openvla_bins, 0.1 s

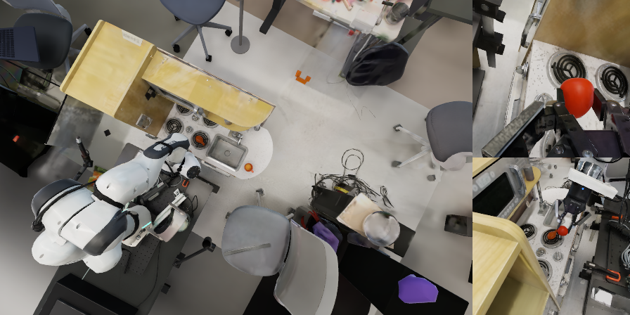R -351 -86 1088, -50 -45 74, 34 -89 -31, 37. Camera 1275, 0 -8 -100

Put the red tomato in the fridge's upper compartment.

118 129 124 130 127 126 1
